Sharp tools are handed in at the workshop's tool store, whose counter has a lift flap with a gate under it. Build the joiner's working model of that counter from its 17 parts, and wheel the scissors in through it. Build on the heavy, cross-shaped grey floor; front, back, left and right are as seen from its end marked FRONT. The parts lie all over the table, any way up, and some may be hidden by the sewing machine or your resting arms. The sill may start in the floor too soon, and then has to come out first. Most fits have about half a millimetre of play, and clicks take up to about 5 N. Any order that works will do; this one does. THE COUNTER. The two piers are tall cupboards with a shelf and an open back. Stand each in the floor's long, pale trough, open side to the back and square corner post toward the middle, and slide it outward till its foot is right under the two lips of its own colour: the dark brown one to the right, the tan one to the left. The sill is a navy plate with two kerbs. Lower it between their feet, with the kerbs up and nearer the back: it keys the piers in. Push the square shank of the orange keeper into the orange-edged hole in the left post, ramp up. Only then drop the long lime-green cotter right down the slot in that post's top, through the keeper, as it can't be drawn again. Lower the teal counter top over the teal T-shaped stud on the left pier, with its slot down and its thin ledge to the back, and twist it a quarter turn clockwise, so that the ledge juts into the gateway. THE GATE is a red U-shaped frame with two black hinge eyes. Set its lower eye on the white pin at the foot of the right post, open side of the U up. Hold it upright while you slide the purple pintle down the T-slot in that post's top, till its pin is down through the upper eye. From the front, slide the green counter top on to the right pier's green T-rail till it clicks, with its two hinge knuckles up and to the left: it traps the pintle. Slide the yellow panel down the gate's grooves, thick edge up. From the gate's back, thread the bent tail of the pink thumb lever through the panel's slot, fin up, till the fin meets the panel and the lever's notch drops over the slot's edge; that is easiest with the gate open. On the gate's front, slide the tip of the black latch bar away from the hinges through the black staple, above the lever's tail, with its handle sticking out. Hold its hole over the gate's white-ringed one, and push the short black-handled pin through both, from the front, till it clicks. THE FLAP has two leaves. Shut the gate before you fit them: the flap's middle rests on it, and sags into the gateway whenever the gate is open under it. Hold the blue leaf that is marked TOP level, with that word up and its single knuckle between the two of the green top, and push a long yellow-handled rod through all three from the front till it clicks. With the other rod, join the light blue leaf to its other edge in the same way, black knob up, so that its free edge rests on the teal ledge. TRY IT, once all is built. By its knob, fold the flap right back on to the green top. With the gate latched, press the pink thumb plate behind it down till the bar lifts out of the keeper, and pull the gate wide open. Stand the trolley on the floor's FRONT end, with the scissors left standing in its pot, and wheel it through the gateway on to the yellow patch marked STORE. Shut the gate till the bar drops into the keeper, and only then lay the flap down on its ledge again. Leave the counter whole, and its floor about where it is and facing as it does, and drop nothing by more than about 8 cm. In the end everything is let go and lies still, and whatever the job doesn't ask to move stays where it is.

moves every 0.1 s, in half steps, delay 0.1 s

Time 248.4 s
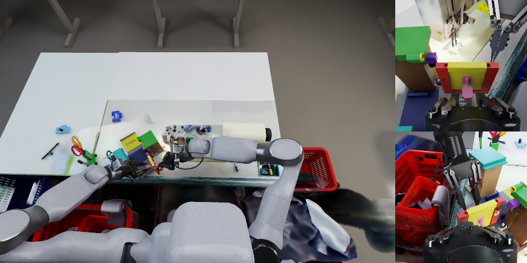C564 R445762328427567489484499599000e584681316 L434774333553577536554503416029e373650245

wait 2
R514494505 L490486495
R527486510 L481474488
R549474512507498495500 L485462491508516519500
R564468506511494491500 L493456493517532538500
R589462496520488480500 L506448501522546548500
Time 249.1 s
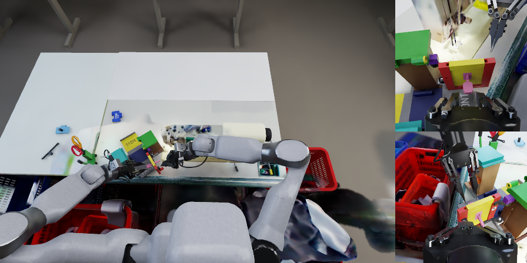C564 R452759329429569490483497598000e588677313 L430769332548580535547511412029e378643243

R609466492527486470500 L510450501521552552500
R614462488529488468500 L514450503519554552500
R616466486527492468500 L514452501515556552500
R614466486525496468500e531404420 L514454501509558551500
R614464486525500468500e526404412 L516454503505558551500
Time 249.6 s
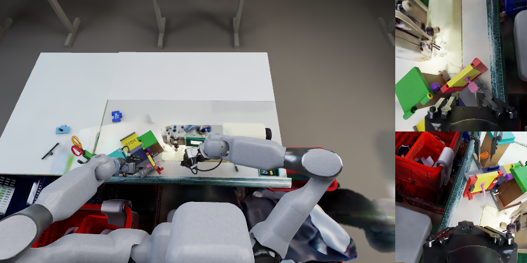C564 R479750327450587502471482594000e599658298 L431757333523592533490536407029e394626243

R618466488525504470500 L525470508502560548500
R616466486525508472500 L533486509498560548500
R594472486518508480500e522444412 L534512507492560549500
R569478488513506485500e507446420 L531530509490562549500
R540488498509506491500 L524536502487550537500
